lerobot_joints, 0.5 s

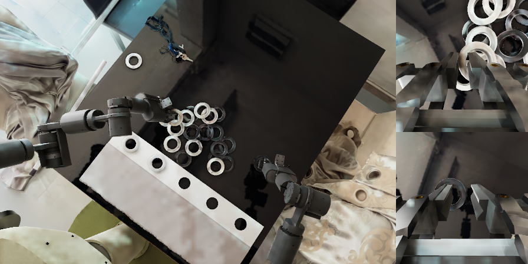R joints -40 71 65 -69 35 90 -6, 609 -302 48, 31 13 -94, 38 -93 0, 28. L joints -125 -103 136 -83 -8 95 -24, 554 114 60, 34 -18 -92, -46 -89 0, 13. Camera 365 -145 1202, 16 11 -98, 58 -82 0
{"right_j1.pos": -40.4, "right_j2.pos": 71.1, "right_j3.pos": 64.9, "right_j4.pos": -68.8, "right_j5.pos": 35.2, "right_j6.pos": 90.5, "right_j7.pos": -6.1, "right_grip.pos": 36, "left_j1.pos": -124.6, "left_j2.pos": -103.4, "left_j3.pos": 136.3, "left_j4.pos": -83.2, "left_j5.pos": -8.0, "left_j6.pos": 95.1, "left_j7.pos": -23.9, "left_grip.pos": 17}

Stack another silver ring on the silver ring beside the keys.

{"right_j1.pos": -40.4, "right_j2.pos": 71.1, "right_j3.pos": 64.9, "right_j4.pos": -68.8, "right_j5.pos": 35.2, "right_j6.pos": 90.5, "right_j7.pos": -6.1, "right_grip.pos": 39, "left_j1.pos": -127.6, "left_j2.pos": -100.0, "left_j3.pos": 110.3, "left_j4.pos": -75.5, "left_j5.pos": 8.4, "left_j6.pos": 94.0, "left_j7.pos": -33.2, "left_grip.pos": 14}
